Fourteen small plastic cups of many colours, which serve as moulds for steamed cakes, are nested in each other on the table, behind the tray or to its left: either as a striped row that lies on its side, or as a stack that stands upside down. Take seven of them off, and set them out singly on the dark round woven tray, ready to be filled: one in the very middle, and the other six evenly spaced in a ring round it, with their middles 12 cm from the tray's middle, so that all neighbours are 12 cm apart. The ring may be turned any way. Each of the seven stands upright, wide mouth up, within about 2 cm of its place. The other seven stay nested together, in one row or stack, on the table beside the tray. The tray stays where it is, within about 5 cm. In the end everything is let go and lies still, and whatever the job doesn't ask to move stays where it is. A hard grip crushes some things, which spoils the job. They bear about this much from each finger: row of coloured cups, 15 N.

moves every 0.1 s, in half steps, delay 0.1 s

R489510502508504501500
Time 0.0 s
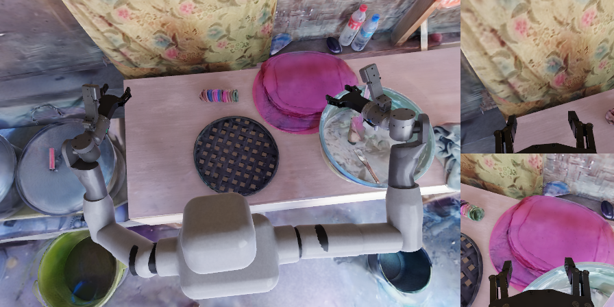C573 R592711371461557572588499548073e625711251 L400710375513525596599502486073e389745254

R478520507518506502500
R459534507526508505500
R450540510530510504500
R439544510527508503500e481560470
R438544514522508499500e486536478
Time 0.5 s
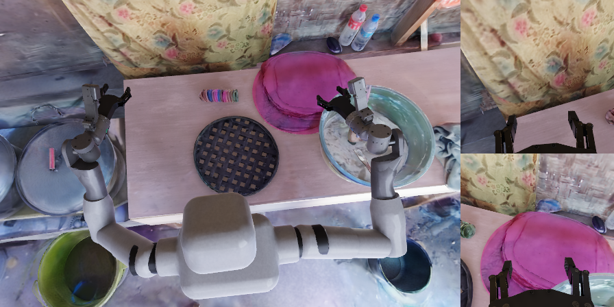C573 R584717374468538587592491538073e622722247 L400710375513525596599502486073e389745254

R437548516513504494500
R436548518507500492500
R437538522500496487500
R436536524495492483500
R438528527490488480500
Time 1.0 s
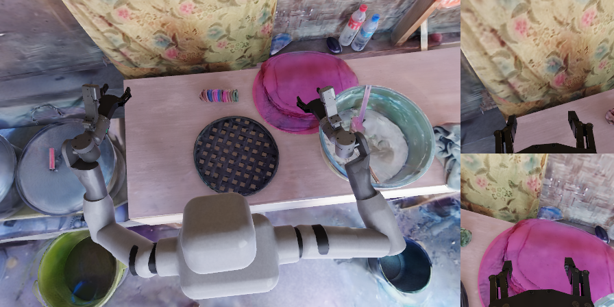C573 R568728379471536589591481537073e622722251 L400710375513525596599502486073e389745254

R441530528485484476500
R450524529482482473500
R443520531480478474500e463548599
R431512535478472478500e456540608
R429504534479470482500
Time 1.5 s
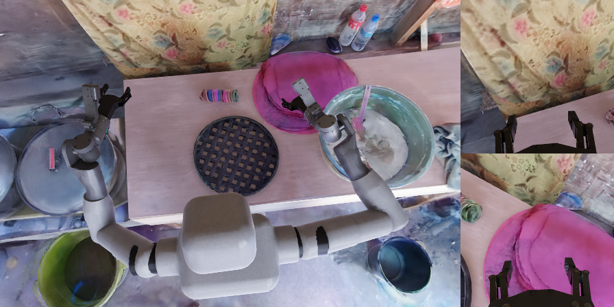C573 R555738385467559574577471557073e620716269 L400710375513525596599502486073e389745254

R440506532482472485500
R446512528484470486500
R449520525483468488500
R447520524485468488500
R447524524487466489500
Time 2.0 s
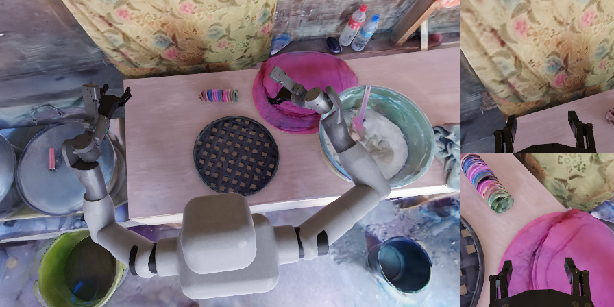C573 R541744391457574552554474581073e609714290 L400710375513525596599502486073e389745254

R444528521488464492500
R448532520489464494500
R445536519492462497500
R445540519496462499500
R450540516498466499500
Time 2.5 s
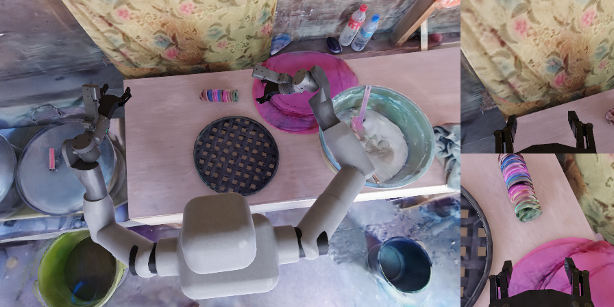C573 R526752395446579529521479596073e597710303 L400710375513525596599502486073e389745254

R469526510500480500500
R475520506502484501500
R475522506501480503500e471492517
R473524505501482503500e468490519
R483518507503486499500
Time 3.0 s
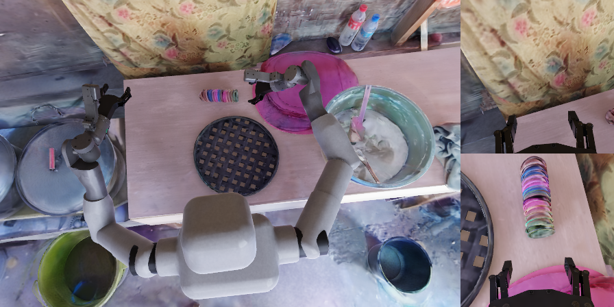C573 R518759397440578519503478598073e587710309 L400710375513525596599502486073e389745254

R488510504502490501500
R489510502502492501500
R489510502502494501500
R487512500500492500500
R489512500500492500500
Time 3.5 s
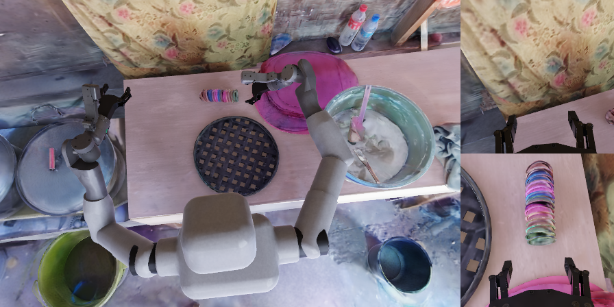C573 R515761397438577516496477597073e583709311 L400710375513525596599502486073e389745254

R490512503502492501500e485488507
R491508501502494501500e489486507
R499506504
hold
hold
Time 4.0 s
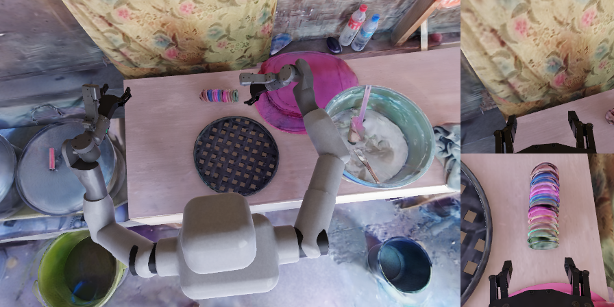C573 R513763397437577514492476597073e579709313 L400710375513525596599502486073e389745254

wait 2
R495518509
R490538518502502501500
R485554520
R486558521503502499500
R486556521
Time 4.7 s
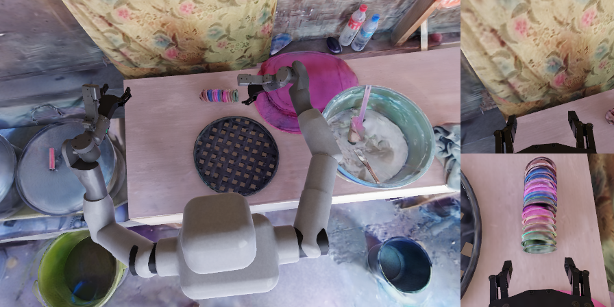C573 R510771402437576516493473596073e573711315 L400710375513525596599502486073e389745254

R490554518501502498500
R485536512
R482518502
R485506499500502500495
R492504499500502500495
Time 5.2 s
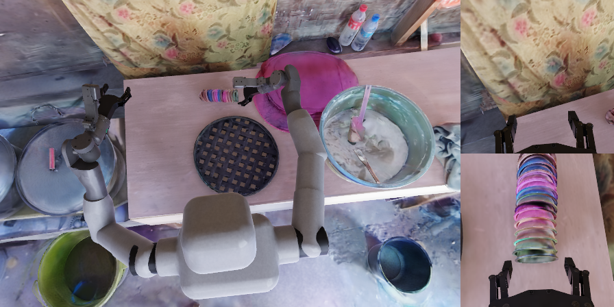C573 R506778404438576518494473596071e564714316 L400710375513525596599502486073e389745254

R498504499500500500493
R500502500501500498493
R501502498501500498493
R501500498500500500493
R504502499498500499493
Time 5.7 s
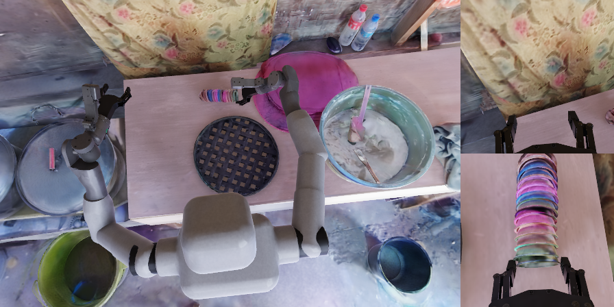C573 R506778404438576518494472596060e565714316 L400710375513525596599502486073e389745254

R503504499498500499495
R515500499
R528496499
R540490499500500500506
R540486501
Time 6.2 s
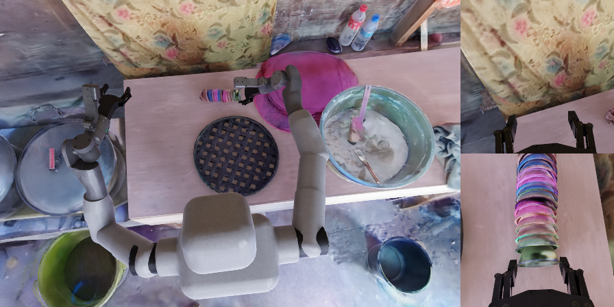C573 R511778404438577517494473596059e567713316 L400710375513525596599502486073e389745254

R527488501
R515464501
R513440500
R507452505
R501480503
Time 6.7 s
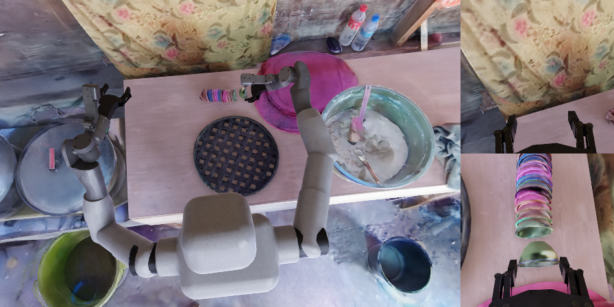C573 R516770405438577518494473596059e572711315 L400710375513525596599502486073e389745254

Re499490502
Re499490502
R506500502
R501496503
hold
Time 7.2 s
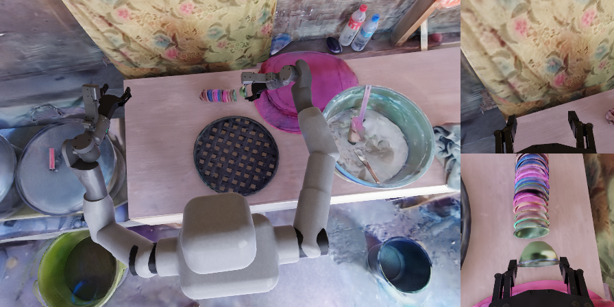C573 R516769404438577518494473596059e573709315 L400710375513525596599502486073e389745254

hold
hold
hold
hold
R499498485502496494500
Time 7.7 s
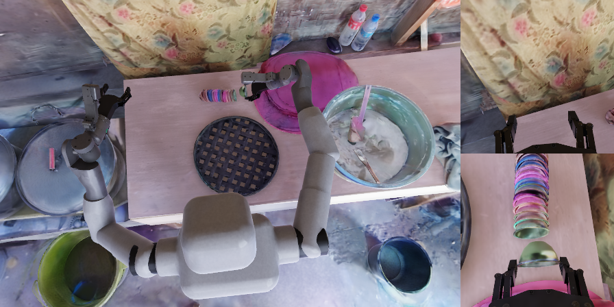C573 R516769404438576518494473596059e574708315 L400710375513525596599502486073e389745254

R498494470504492489500
R496490450507486481500
R494488439506484477500
R490486433508482477500
R490486433510480478500
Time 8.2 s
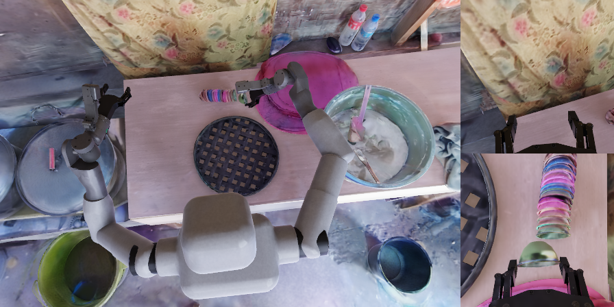C573 R514767392449585515479471593059e584705312 L400710375513525596599502486073e389745254

R490490431509480475500
R488492432508482477500
R486492431510482478500
R486494431510482478500
R484494431510482478500e508462494
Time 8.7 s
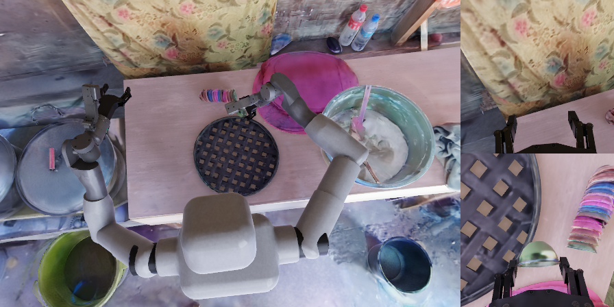C573 R511765375465592516459470586059e590698309 L400710375513525596599502486073e389745254

R484496431510484478500e503458497
R485496433510484478500
R483496433510482478500
R481498432510484478500
R479500431510484478500
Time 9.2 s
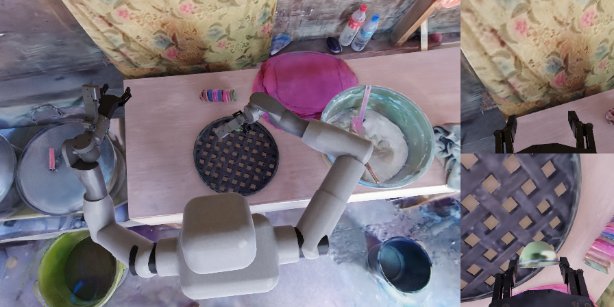C573 R507765359482596520442473577059e589690309 L400710375513525596599502486073e389745254

R479502431508484477500
R477502433507484479500e461450510
R479502433509486480500e452442511
R482500436512486477500
R478502435510486478500
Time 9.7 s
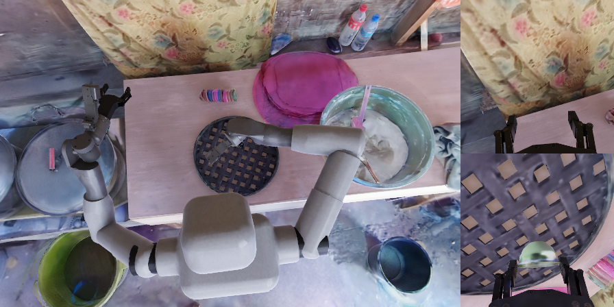C573 R502766342498596526429480567059e578680311 L400710375513525596599502486073e389745254

R476502435508486477500
R478504435508488477500e414446504
R476504435510488478500e404442496
R478502441512488479500
R478504437510490478500
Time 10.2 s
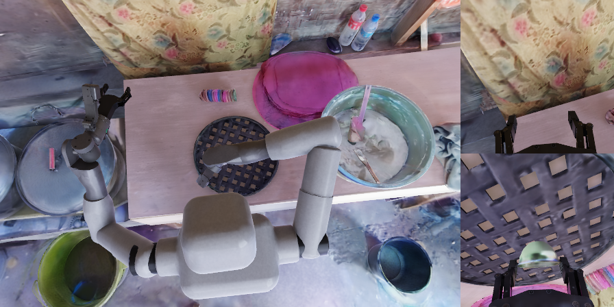C573 R496766326513593534420490559059e558670312 L400710375513525596599502486073e389745254

R478508435508492477500e391464479
R476508436507490479500e386462469
R478510454508492482500
R482518462507494486500
R491526478505498491500
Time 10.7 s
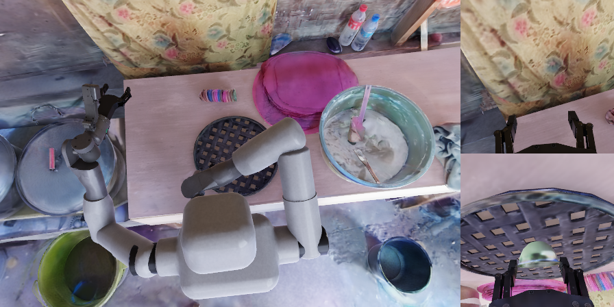C573 R491769311526588541416500553059e536665308 L400710375513525596599502486073e389745254

R498528489e475524504
R499522496
R499516496
R501510498498500499514
R501504498498500499514
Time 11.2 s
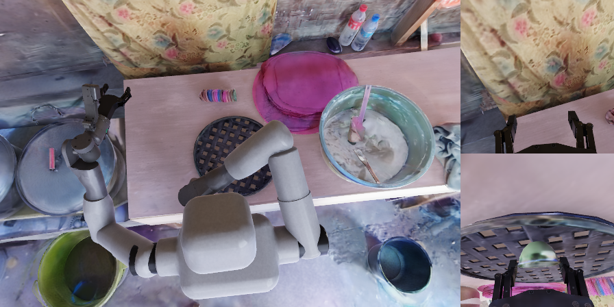C573 R490774310527587541415501553062e530668308 L400710375513525596599502486073e389745254

R499488497500500500510
R498474495
R493454491
R491440488
R491458495e499454472
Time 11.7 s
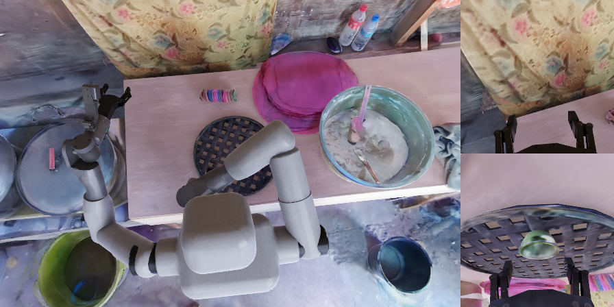C573 R489766308528587541416502553071e531665306 L400710375513525596599502486073e389745254

R496484501e496472482
R501496504
hold
hold
hold
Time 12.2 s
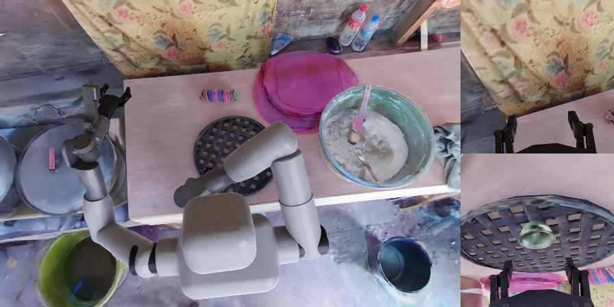C573 R489764308527587542415501553071e531660304 L400710375513525596599502486073e389745254

hold
hold
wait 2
R501502515495502502500
R504502531492506504500
R508504549488512509500
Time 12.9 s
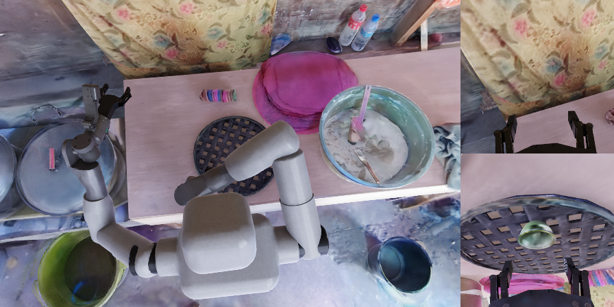C573 R490765310527588539416502554071e534660305 L400710375513525596599502486073e389745254

R509506560485514512500e549494511
R512506568487516514500e550494509
R513500572491516514500
R514502569489518513500
R512504568490518516500
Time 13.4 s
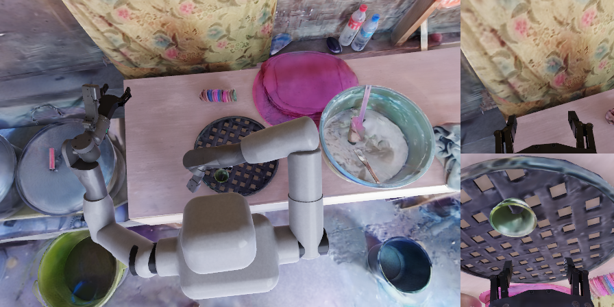C573 R492766326520595525423500564071e547662308 L400710375513525596599502486073e389745254

R512504568492518518500
R515506567492518518500
R515506567492520518500
R515504567493520519500
R515504567495518521500
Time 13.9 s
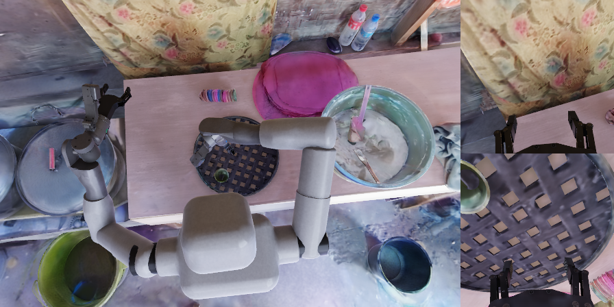C573 R495766343508598516435493576071e559667311 L400710375513525596599502486073e389745254

R517504567495518521500
R517504567495518521500e537522504
R515504567495518521500e533522503
R519504568497518522500
R519506568496518524500
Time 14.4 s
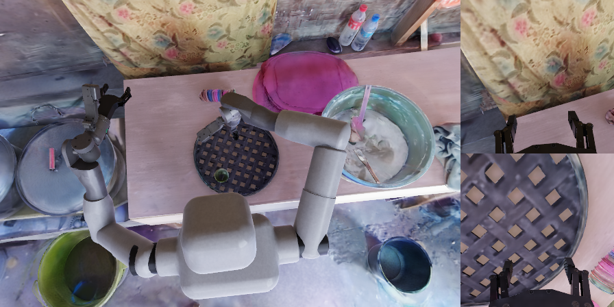C573 R499767360491599512449485585071e569674313 L400710375513525596599502486073e389745254

R517504565496518524500
R517504567496518524500
R517502567498516525500
R517502567497516527500
R517502567497516527500
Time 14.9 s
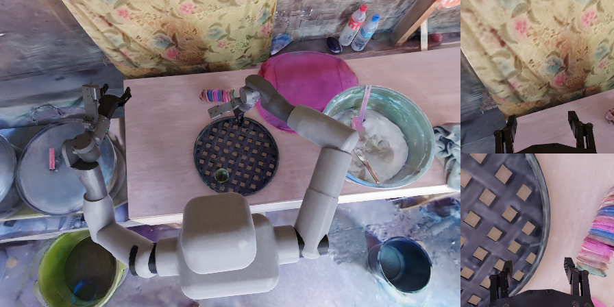C573 R503767376470595512466478591071e575683313 L400710375513525596599502486073e389745254

R518504570497516527500
R519504568497514527500e509554505
R519504562498512525500e502552505
R512506538498508518500
R510504533497506514500
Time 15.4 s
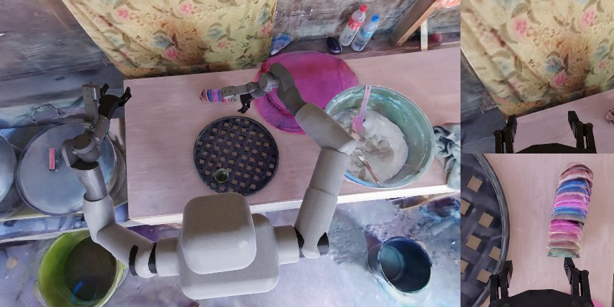C573 R507768391453587514481474595071e577693314 L400710375513525596599502486073e389745254

R506502532497506514500
R508502532500506513500
R507502523499504510500
R503502516499504508500
R502502513500502506500
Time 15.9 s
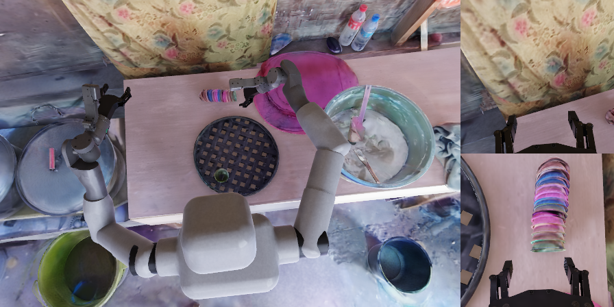C573 R508768398445582516487473596071e575697315 L400710375513525596599502486073e389745254

R502502513500502506500
R504500514498502506500
R502500513498502506500
R501500515500502506500
R501502509
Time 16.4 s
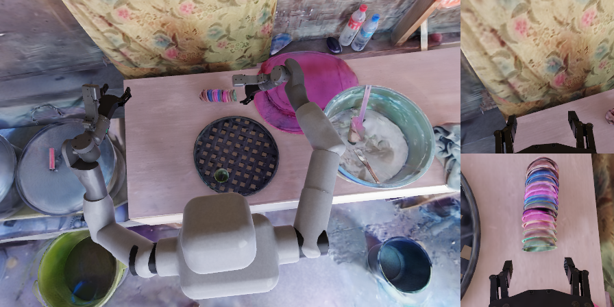C573 R509768402441579516490473596071e573700316 L400710375513525596599502486073e389745254

hold
hold
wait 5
R488520504499500504500
R478540507500498506500
R474554508
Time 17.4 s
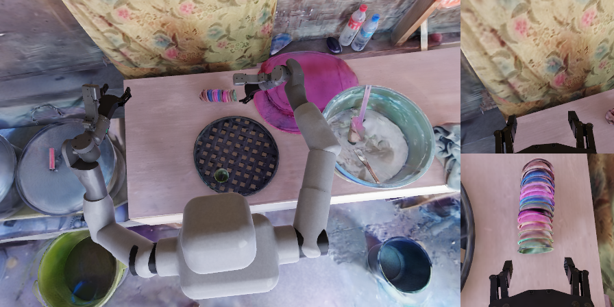C573 R507771403438577516490473596072e568703317 L400710375513525596599502486073e389745254

R473552510499498504500
R483534507499500504495
R494520504499502502495
R503504503500502500493
R497502501500500500493
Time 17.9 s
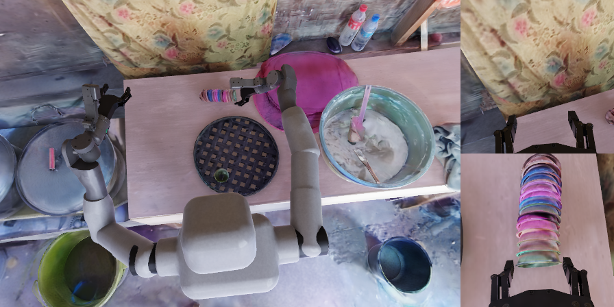C573 R503779404436576515490473596067e557711317 L400710375513525596599502486073e389745254

R500500500500500500493
R502500501500500500493
R502500501500500500494
R501500503500500500495
R513498500
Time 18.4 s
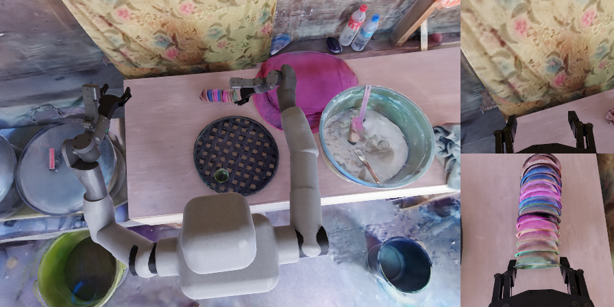C573 R503779404436576515490473596060e558711317 L400710375513525596599502486073e389745254

R527494501e523494500
R543488504500502500506e534490499
R541484504
R529488502
R518468502
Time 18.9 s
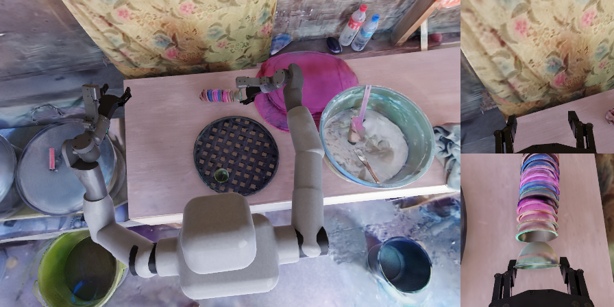C573 R511777404436576515491473596060e562709317 L400710375513525596599502486073e389745254

R514444503
R511456504
R506482502
hold
hold
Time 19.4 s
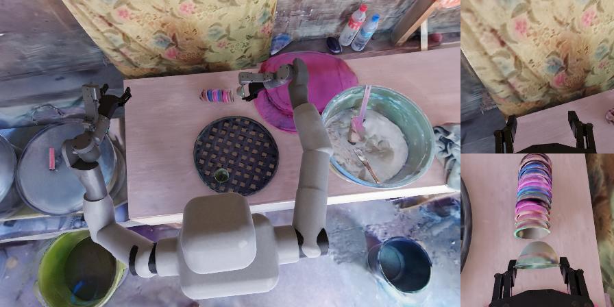C573 R512770404436576515491473596060e566705317 L400710375513525596599502486073e389745254

R503500503
R503500503
hold
hold
hold
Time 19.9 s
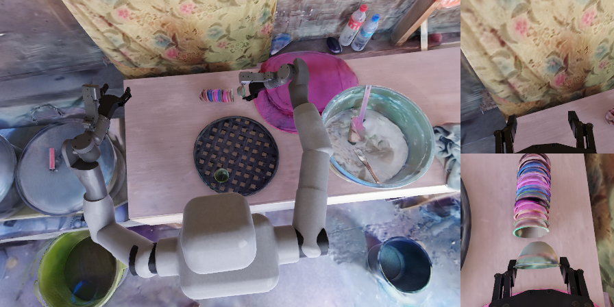C573 R513769405436576515491473596060e569703317 L400710375513525596599502486073e389745254

hold
R500498483501498492500
R501496466501498485500
R502488446501494479500
R500486432499494472500
R496484427500492470500
R496484427502492471500
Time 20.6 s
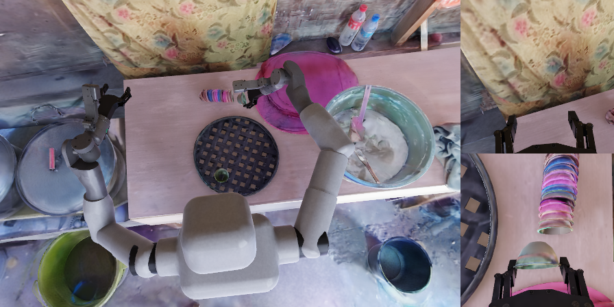C573 R513768391453587513483477596060e579694314 L400710375513525596599502486073e389745254

R500486428501490473500
R500486428499490472500
R500486428500490470500
R500486428500488470500
R500488428499488472500e496468494
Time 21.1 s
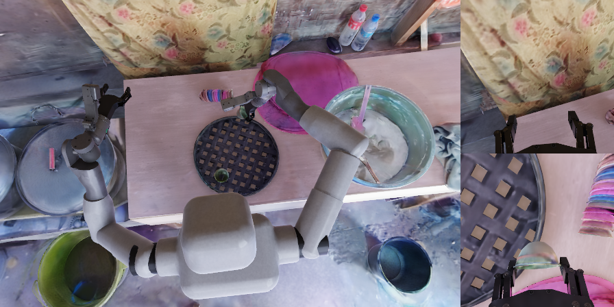C573 R513766373476597509470483594060e582682311 L400710375513525596599502486073e389745254

R500490428499488472500e491468495
R497490425498488474500
R498490427499486472500
R502492429499484472500
R502492429499484472500
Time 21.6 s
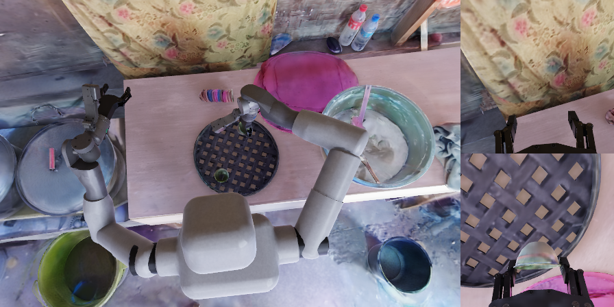C573 R513764354500600507457494590060e577673310 L400710375513525596599502486073e389745254

R504494427499484472500
R504494427501484473500e451444489
R506496428500484475500e446442485
R509494433503482473500
R509498431503482473500
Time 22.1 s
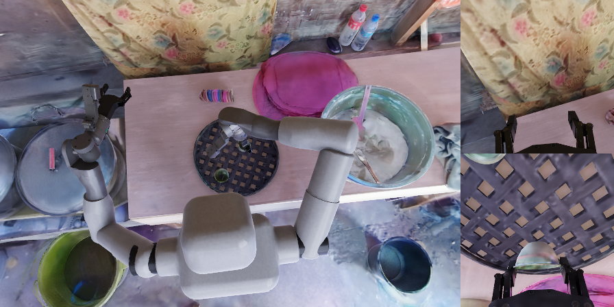C573 R514763336522597508445506583060e566662307 L400710375513525596599502486073e389745254

R508500429502482475500
R510504429504482476500e438458478
R511506432506480477500e433456474
R518510436514478479500
R518514436517480483500
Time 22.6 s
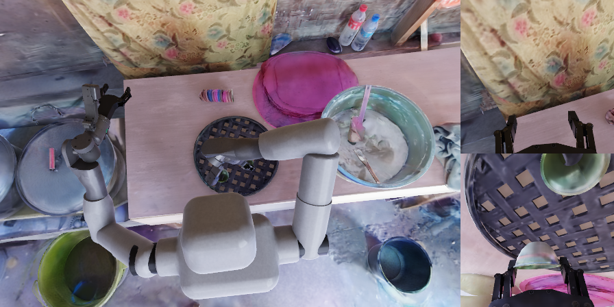C573 R517765319539590518435514574060e552655304 L400710375513525596599502486073e389745254

R516526442517480487500
R514534454518482491500e448512503
R511536470508490494500e461518508
R507532486503494497500
R503524497
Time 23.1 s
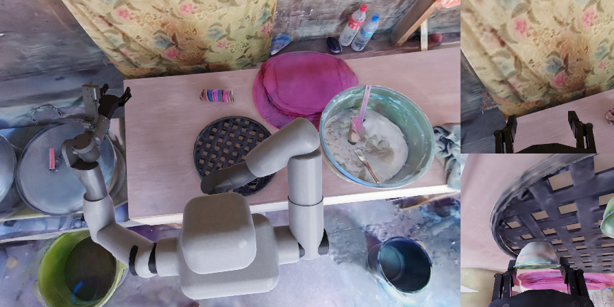C573 R520772310542584533427510568060e543657304 L400710375513525596599502486073e389745254

R503518497
R500510500500500500514
R500504500500500500514
R496486499502500501510
R494474498e493468477
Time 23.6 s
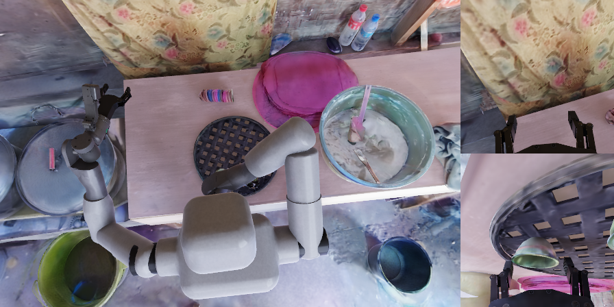C573 R520773309543584533427510568072e542657305 L400710375513525596599502486073e389745254

R489454494e498450463
R484438497
R491458497
R495484502
hold
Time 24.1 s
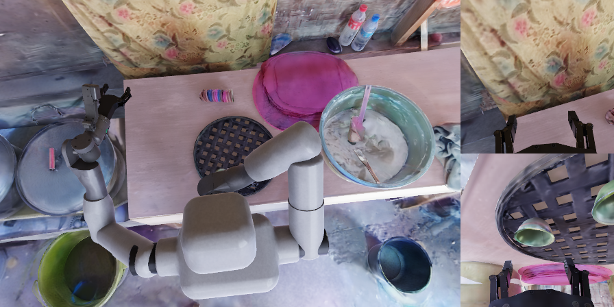C573 R518764308542584534427510568072e542650299 L400710375513525596599502486073e389745254

hold
R499500515497502503500
R496502530496504505500
R492502554497510509500
R490502564495512513500
R491502573496512518500
